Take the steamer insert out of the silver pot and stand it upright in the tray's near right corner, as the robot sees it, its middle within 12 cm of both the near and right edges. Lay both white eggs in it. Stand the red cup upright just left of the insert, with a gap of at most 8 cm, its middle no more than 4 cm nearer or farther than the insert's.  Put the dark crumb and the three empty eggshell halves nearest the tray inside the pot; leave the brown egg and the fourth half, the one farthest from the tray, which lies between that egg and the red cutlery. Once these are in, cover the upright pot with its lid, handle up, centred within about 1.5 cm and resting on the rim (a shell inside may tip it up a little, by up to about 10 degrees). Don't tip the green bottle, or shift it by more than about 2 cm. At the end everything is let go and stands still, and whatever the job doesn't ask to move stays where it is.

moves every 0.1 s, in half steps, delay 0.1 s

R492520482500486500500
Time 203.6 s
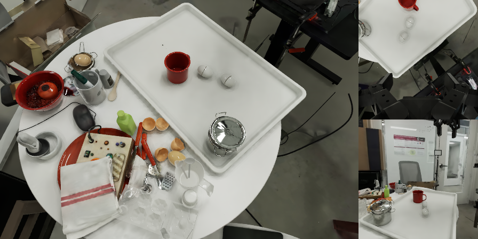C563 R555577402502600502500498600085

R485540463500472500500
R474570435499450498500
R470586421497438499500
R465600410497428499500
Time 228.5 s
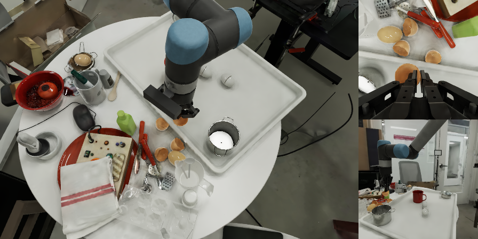C563 R497655332492600501422493563006

R642482458499500489494
R636486461500500491494
R609504469498500492494
R586514475
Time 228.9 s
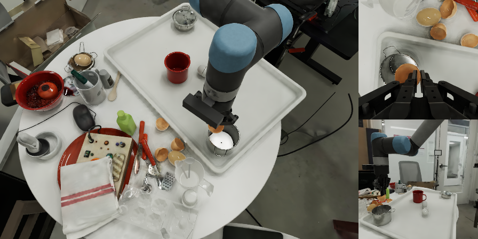C563 R521653325498600501422498563006

R544514486
R522504494
R504498500
R504498500
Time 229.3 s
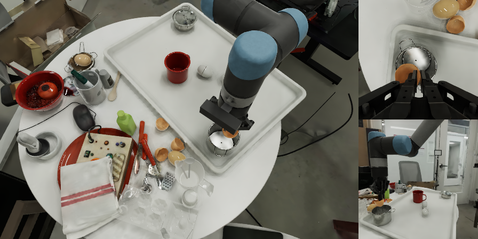C563 R529655323499600500422500563006

R504498498
R504498498
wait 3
R501526502
R500556504499500498494
R502572504
R501566502
R504560498
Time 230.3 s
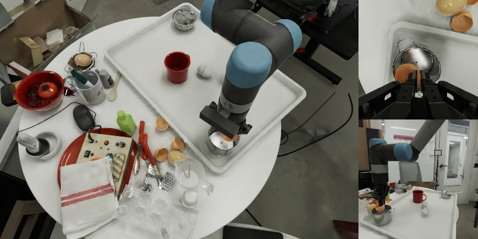C563 R529663323500600499422500563006

R505560497
R507552497
R505546497
R504528498
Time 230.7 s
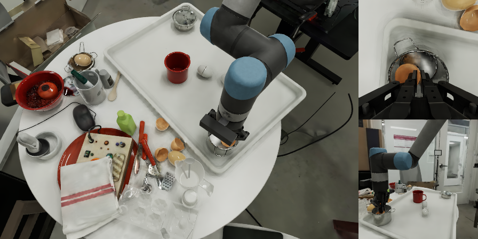C563 R530672323500600499422500563006

R502516499
R502504499
R502504499
R502504499
hold
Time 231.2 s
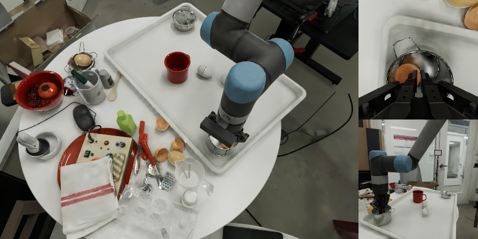C563 R531674323500600500422500563006

hold
hold
hold
R500500500500498500516
R500500500500498500516
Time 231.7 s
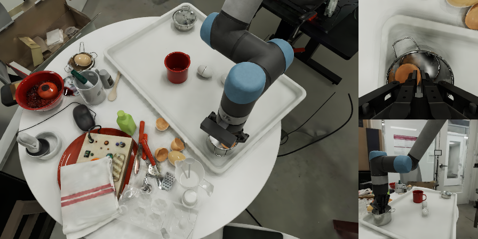C563 R531675323500600500422500563006

R500468500500500500516
R500438500500500500506
R471408509499478503500
R444402517498454505500
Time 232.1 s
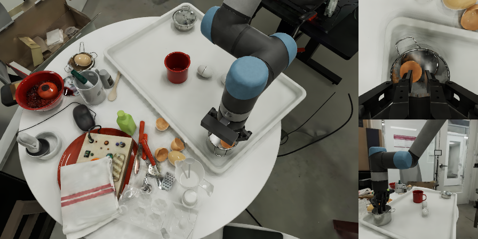C563 R530669323500600500421500562022

R402424530495420509500
R383448537494404511500
R366474543496392515500
R366480543497394517500
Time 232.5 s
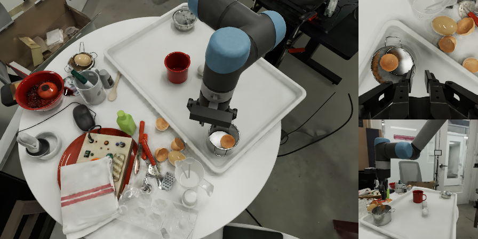C563 R517658327497600497403498526022

R367486542500394518500
R370488543501396517500
R392490537503412516500
R407492532502428514500
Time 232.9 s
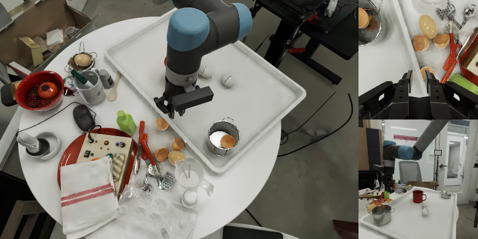C563 R491655334489599491412486454022

R449496519502462508500
R475498512499484503500
R497500504
R497500504
